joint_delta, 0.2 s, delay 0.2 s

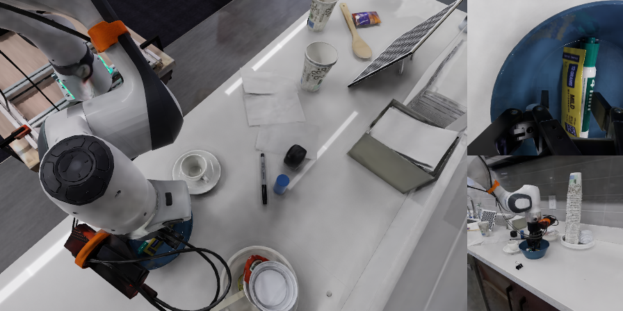R joints -2 23 -13 -114 7 136 -118, 589 -154 34, 0 0 -100, -99 -16 0, 48. Camera 773 -127 605, -30 34 -89, 74 67 0

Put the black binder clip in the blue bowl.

R432435505516626363486499
